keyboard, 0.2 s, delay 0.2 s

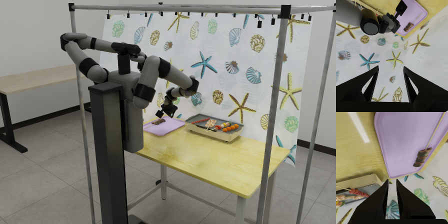R 20 738 1945, 14 89 43, -69 -23 69, 18. L -95 393 1812, 38 65 66, -92 23 31, 60. Camera 858, 0 34 94, 100 0 0

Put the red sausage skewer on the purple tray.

R> d19 r2 s9 e1 l1 z5
